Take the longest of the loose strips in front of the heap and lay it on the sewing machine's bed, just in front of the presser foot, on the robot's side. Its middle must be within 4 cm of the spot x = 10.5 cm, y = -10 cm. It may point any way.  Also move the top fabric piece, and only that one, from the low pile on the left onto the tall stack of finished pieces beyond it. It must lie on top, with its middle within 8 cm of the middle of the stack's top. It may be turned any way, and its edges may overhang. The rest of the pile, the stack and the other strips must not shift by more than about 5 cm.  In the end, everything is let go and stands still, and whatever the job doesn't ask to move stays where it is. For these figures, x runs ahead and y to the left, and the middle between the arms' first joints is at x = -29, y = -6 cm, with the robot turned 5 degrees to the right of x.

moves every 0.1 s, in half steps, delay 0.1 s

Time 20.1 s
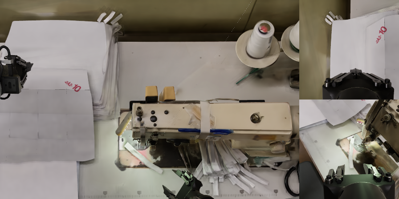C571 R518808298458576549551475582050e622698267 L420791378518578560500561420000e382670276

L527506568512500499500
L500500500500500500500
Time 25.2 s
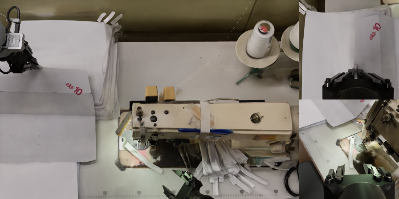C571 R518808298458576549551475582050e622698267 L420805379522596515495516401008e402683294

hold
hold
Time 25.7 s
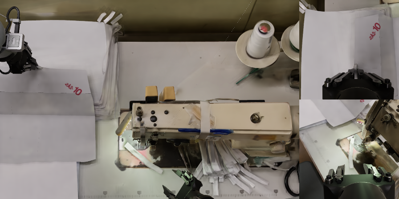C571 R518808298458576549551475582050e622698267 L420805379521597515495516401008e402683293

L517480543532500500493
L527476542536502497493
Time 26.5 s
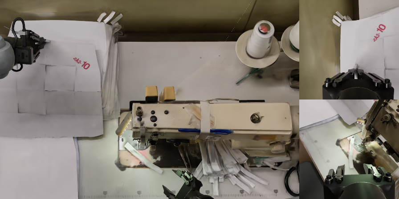C571 R518808298458576549551475582050e622698267 L426796399522578559496561421008e395679289

L520500547524500498493
L514512551516500499493
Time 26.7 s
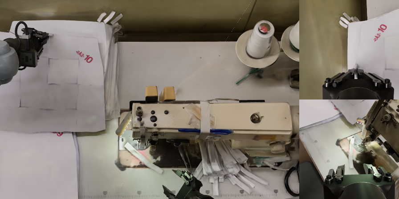C571 R518808298458576549551475582050e622698267 L428795403522571567496569428008e396681290

L508516548508500499493
L507512542506500498493
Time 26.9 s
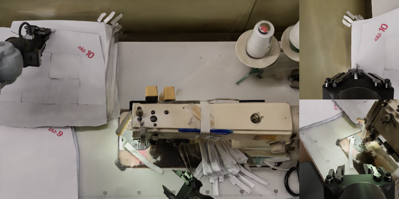C571 R518808298458576549551475582050e622698267 L429797408522568570496572431008e398685292

L505508536
L504508528504500498493
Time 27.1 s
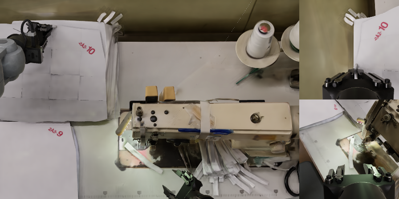C571 R518808298458576549551475582050e622698267 L429798412522567571496573432008e401688293

L506506524
L506506520
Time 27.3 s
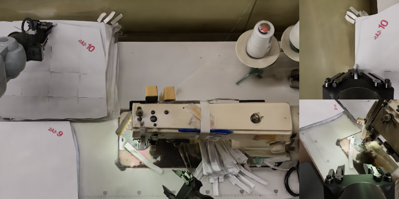C571 R518808298458576549551475582050e622698267 L429800414522567571496574432008e402691294

L507504517
L507502515
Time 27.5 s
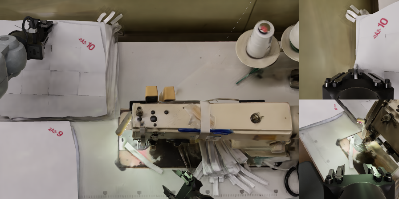C571 R518808298458576549551475582050e622698267 L429800416522566572497574433008e404692295

L507502513502502498493
L507504515
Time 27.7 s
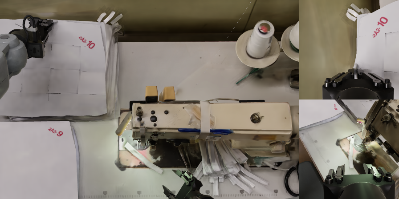C571 R518808298458576549551475582050e622698267 L429801417522566572497574433008e405694295

L507502510
L508498505
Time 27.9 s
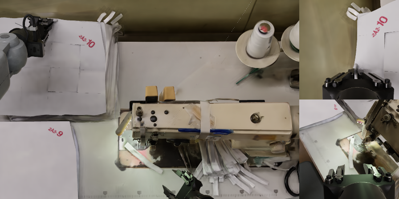C571 R518808298458576549551475582050e622698267 L429802418522566572496574433008e406695296

L508496501
L508496501
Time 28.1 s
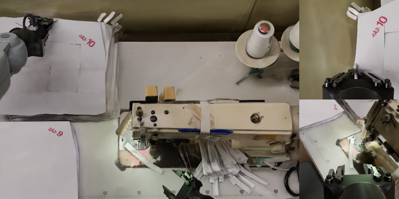C571 R518808298458576549551475582050e622698267 L429802419522566572496574433008e406695296

L508498501
L508498501
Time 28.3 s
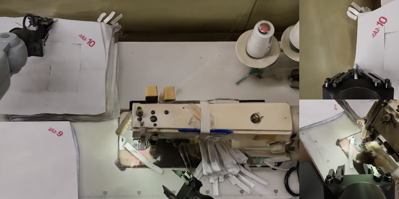C571 R518808298458576549551475582050e622698267 L429802419522566572496574433008e406695296

L506498500
L504500500
